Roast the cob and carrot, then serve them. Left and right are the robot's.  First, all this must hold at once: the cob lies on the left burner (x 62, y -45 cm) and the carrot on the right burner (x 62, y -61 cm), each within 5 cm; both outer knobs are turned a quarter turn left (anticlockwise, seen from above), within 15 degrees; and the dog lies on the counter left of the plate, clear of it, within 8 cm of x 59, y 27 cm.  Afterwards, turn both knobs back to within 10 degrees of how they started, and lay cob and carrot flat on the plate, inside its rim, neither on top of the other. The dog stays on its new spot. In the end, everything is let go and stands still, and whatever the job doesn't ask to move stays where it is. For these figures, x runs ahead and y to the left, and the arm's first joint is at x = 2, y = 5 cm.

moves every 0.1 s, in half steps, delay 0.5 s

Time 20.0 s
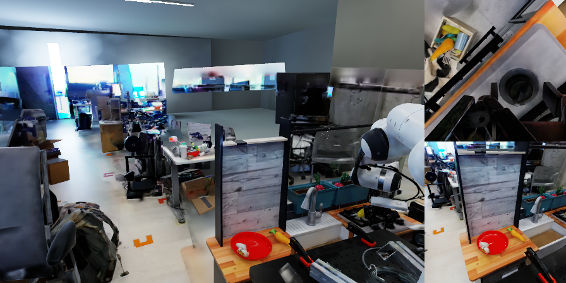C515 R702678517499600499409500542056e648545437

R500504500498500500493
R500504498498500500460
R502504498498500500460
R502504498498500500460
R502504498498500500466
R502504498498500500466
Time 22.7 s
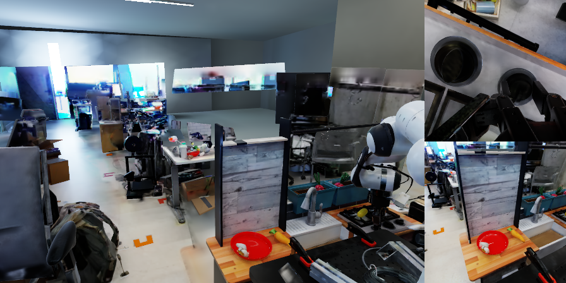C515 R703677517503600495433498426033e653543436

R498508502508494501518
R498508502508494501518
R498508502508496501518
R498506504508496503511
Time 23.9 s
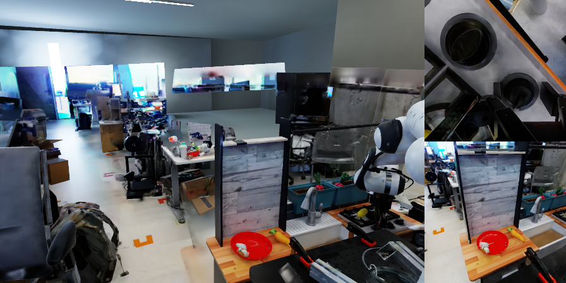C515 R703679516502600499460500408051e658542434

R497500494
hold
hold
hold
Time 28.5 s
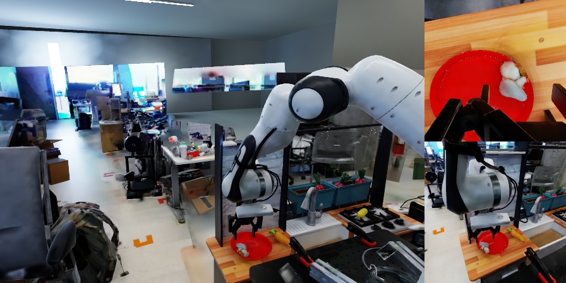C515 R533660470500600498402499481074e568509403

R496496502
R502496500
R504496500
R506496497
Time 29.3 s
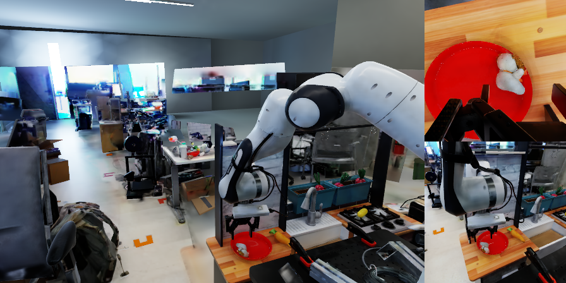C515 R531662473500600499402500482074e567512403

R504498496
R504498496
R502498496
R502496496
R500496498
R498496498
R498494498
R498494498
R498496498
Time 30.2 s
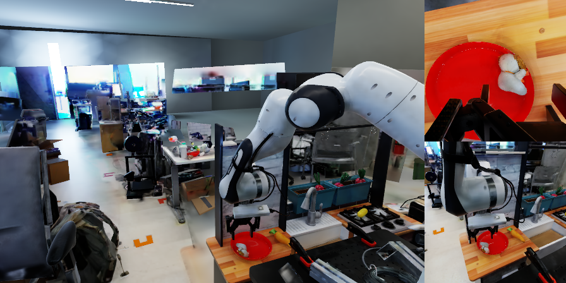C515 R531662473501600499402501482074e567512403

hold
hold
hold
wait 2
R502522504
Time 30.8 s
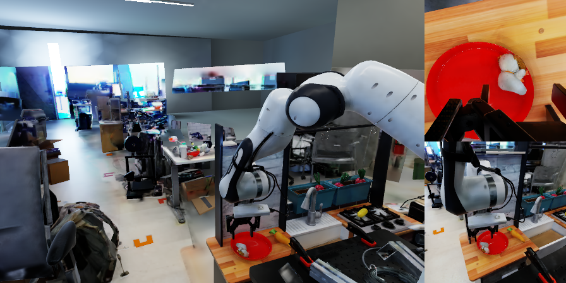C515 R531661473501600499402500483074e567512403

R502542504
R503562506
R503578510
R497580514
R492578519
R488566521
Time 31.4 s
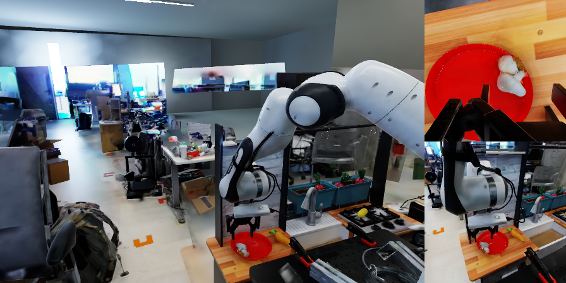C515 R531661472500600498402500482074e567512403

R486554521
R486540521
R488530521
R488524519
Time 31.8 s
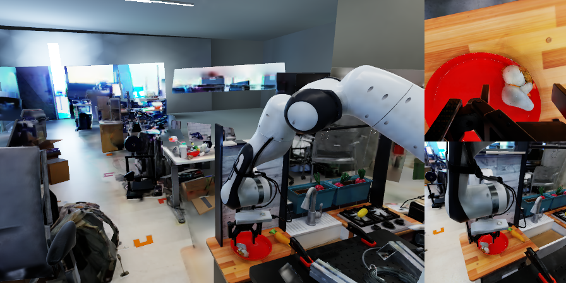C515 R533668470501600496402500482074e567516405

R490522519
R490522517504500502460
R491522515504500500460
R493522513504500500460
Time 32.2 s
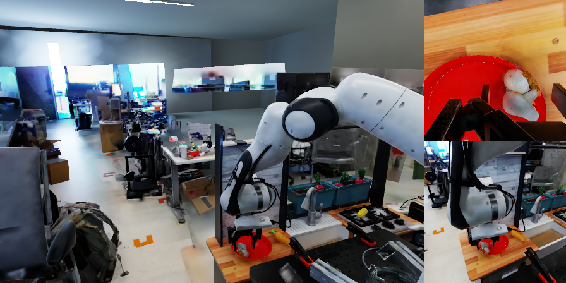C515 R533674470501600496402500482074e566520406

R495518511504500500460
R497510508502500500460
R498502504502500500460
R502498500500500500468
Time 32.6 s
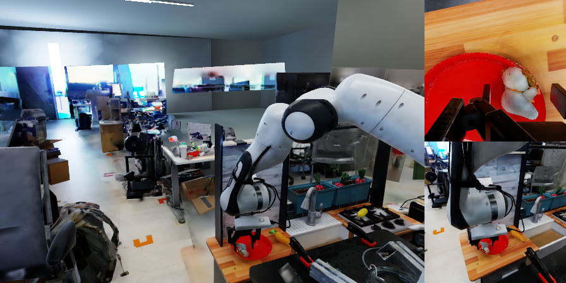C515 R532674471500600497402500482066e566521406

R506500497500500498470
R506498497500500498471
R506498497500500498471
R506498497
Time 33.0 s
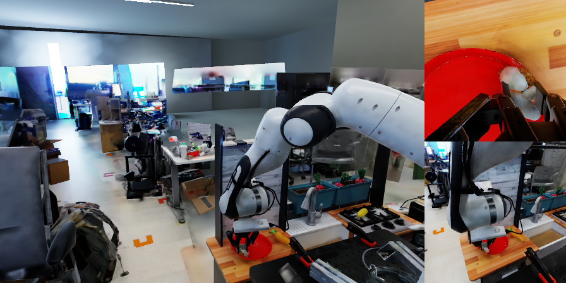C515 R531677473500600499402500482031e566524407

R506498497
R506498497
R506498497
R506498497
R504498498
R504498496
R502498496
R502498496
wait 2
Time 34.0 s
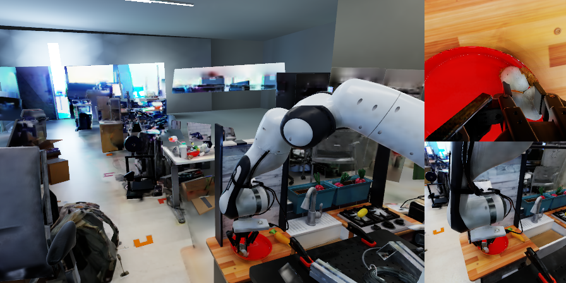C515 R531677473500600499402500482029e566525407

hold
hold
hold
hold
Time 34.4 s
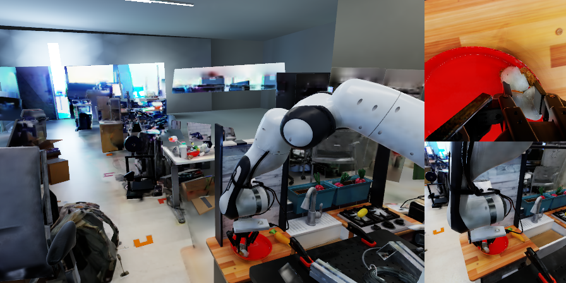C515 R532677473501600499402500482029e565524406

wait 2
R496474496
R491450495
R477440490503484492490
R464438485508466483490
R448452479514448475490
R437470472517438468490
R439486476517436466490
R442498485517438468490
R450516501516450474490
R457530510512462481490
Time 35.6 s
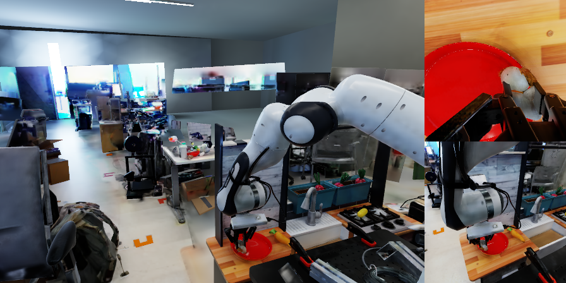C515 R529671472505600501404505473029e563521402

R470546519509476489490
R480556524505486493490
R486552525504492496490
R486544525504494498490
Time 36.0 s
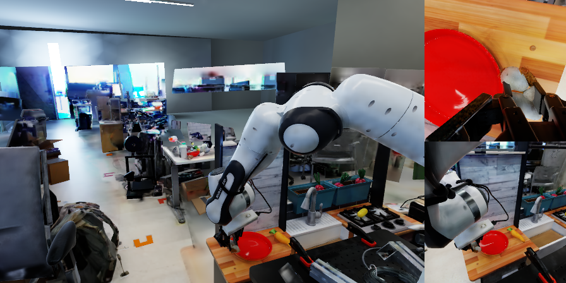C515 R520667465519598511418521447029e557522390

R484534522504494500490
R482526520
R482518518
R482514518
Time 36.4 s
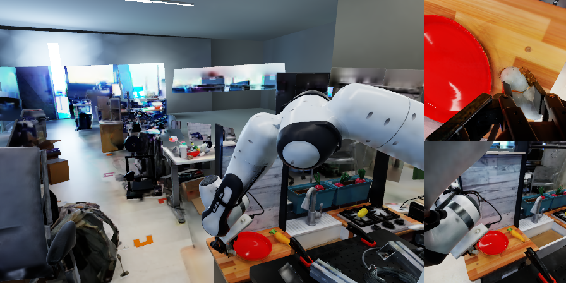C515 R518671464523596516426528439029e554527387

R484512518502496502528
R484512518502496502528
R486512517502496502528
R485512515502496502520
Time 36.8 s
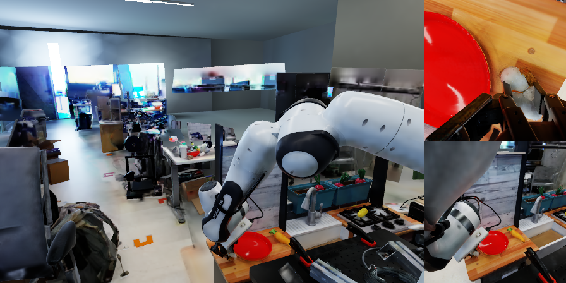C515 R518675465524596517427529439029e554531387

R487510513502498502511
R489510507
R492506503
R494504499
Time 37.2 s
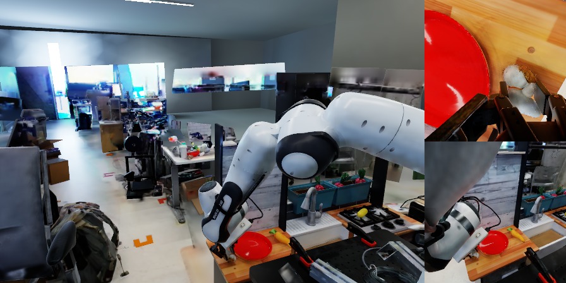C515 R518676465524596517427529439041e554532387

R496500496
R498498496
R500498496
R502498496
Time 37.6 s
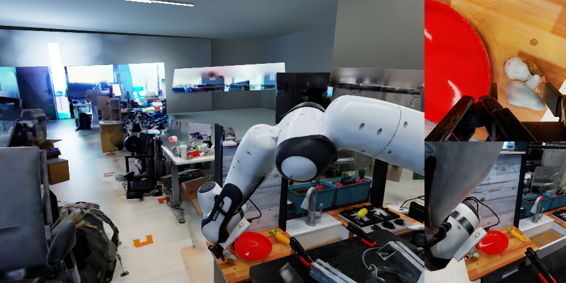C515 R516677467524595519427530438057e554534388

R502498498
R502498498
R502496498
R502496498
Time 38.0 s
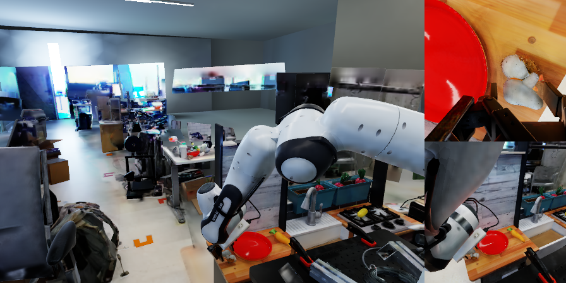C515 R515677467523595519427530438057e554535388

R502496498
R502496498
R502496498
R502496498
R502496498
R502496498
R502496498
R504498498
R504498498
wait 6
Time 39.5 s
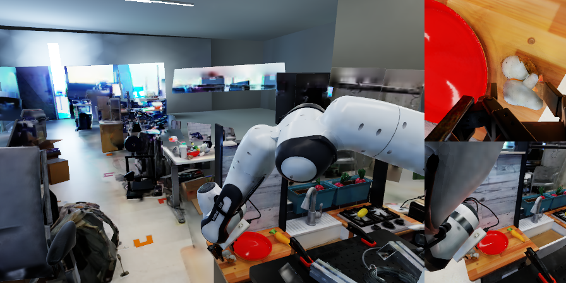C515 R516677467523596518427529438057e554534388

R500476502
R504452502
R535428513500498502500
R568412522498498504500
R614428533499494514500
R646448540500492524500
R669474542499492530500
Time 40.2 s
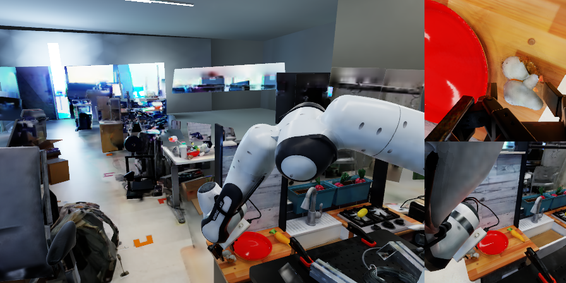C515 R516676467523596518427529438057e554533388

R679488541497494530500
R677492543499496530500
R671490546499496530500
R659488547501496530500
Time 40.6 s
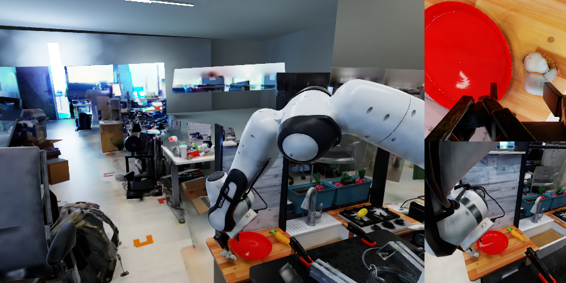C515 R523667472518596520427527437057e557523391

R649490548500496526500
R633492546500496522500
R620498541500496520500
R600502533502496516500
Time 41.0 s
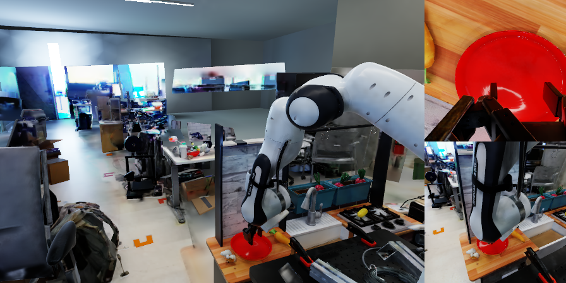C515 R549667479503598521427516434057e572512408

R585506526501498514500
R568510518499500510505
R553516513499500506505
R537520509
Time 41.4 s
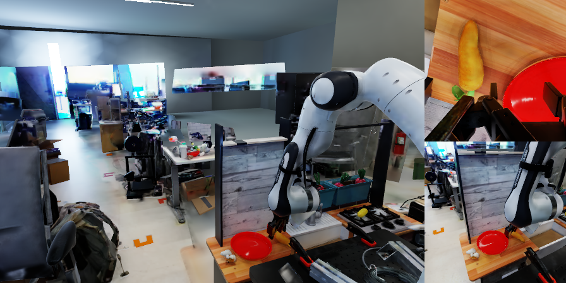C515 R570665485488597521427506432057e598508426

R525522506
R516524504
R516524504
R516524504
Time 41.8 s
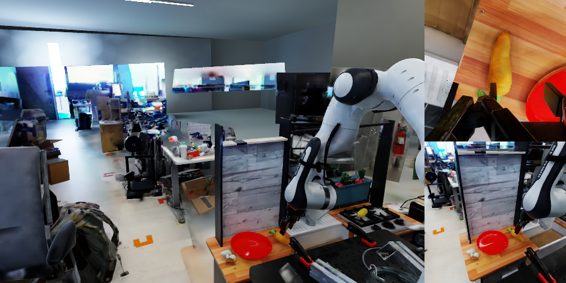C515 R581663489480596522428501431060e617508432

R517520508
R513514513
R509508513
R505502510
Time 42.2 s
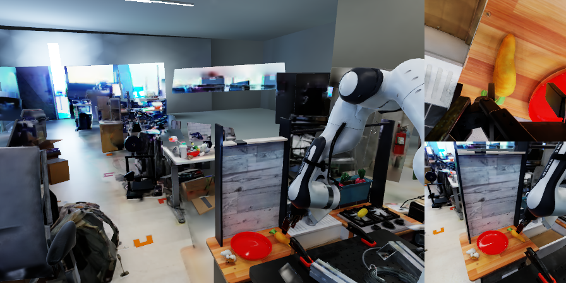C515 R583663489479595522428500430062e621508433

R500500504
hold
hold
hold
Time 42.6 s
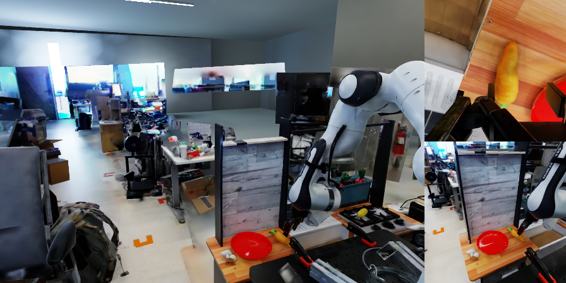C515 R585666489479596521428500431062e622510434

R498498496
R498498496
R498498496
hold
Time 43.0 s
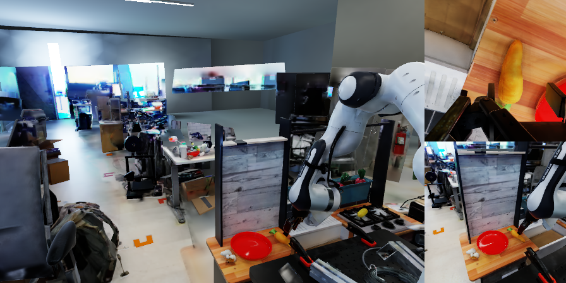C515 R585666491480595522428500431062e622511434

hold
hold
R504498500
R504498500
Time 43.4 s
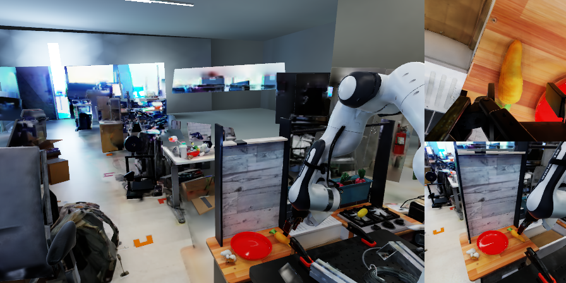C515 R585666490480596521427500431062e621511434

hold
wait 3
R500518502
R501538506
R499558508500498500500
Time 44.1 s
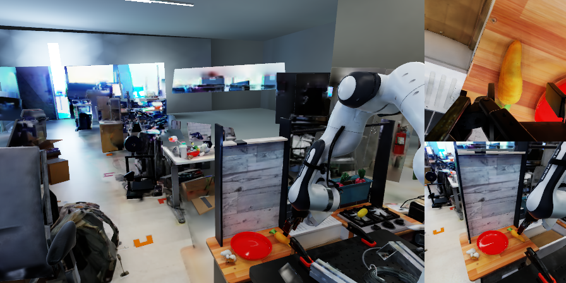C515 R585666490480596521427500431062e621511434

R497576510
R493580513
R491576515
R492562517
R492548517
R492534517
R493524515
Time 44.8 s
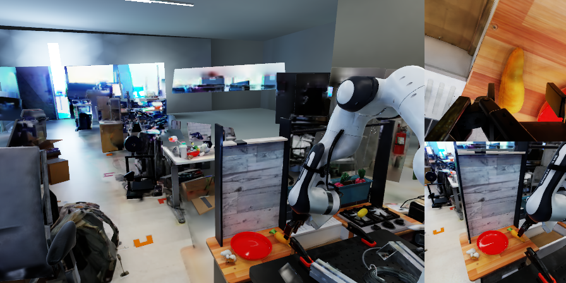C515 R586671490480596520428500431062e621515435

R493518513
R495516511
R495514509504498502460
R495514509504498502460
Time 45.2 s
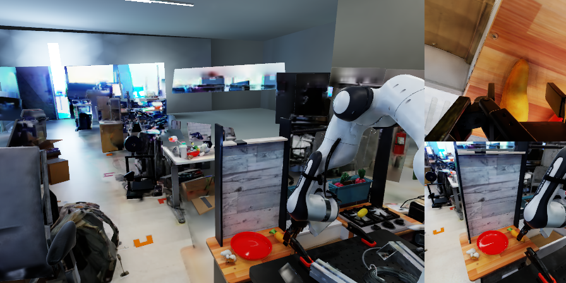C515 R586678490480596520428499431062e621521437

R495514507502498502460
R496512504502500502460
R496506502502500502461
R496500502500500500472
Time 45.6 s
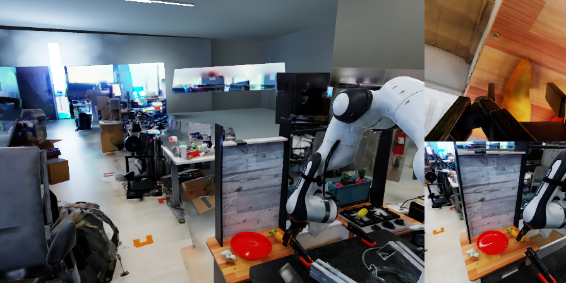C515 R585679491480596520428499431061e620523437

R498498500498500500482
R498498498498500500481
R500498498498500500481
hold
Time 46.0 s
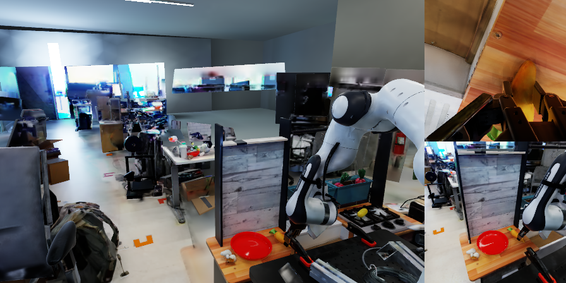C515 R585681492480596521428500431024e620525438

hold
hold
R502500496
hold
